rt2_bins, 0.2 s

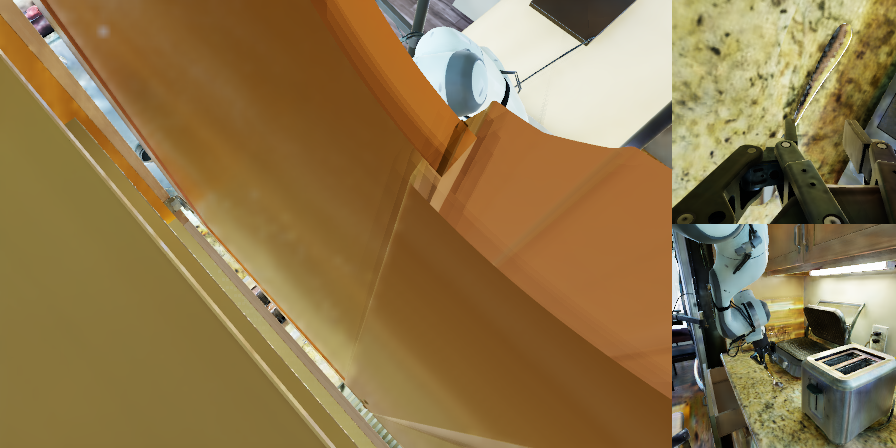R 503 309 317, 28 1 -96, 91 32 27, 40. Camera 705 218 1484, -25 -25 -93, -72 70 0

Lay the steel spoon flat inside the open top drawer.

0 134 133 126 122 143 105 142
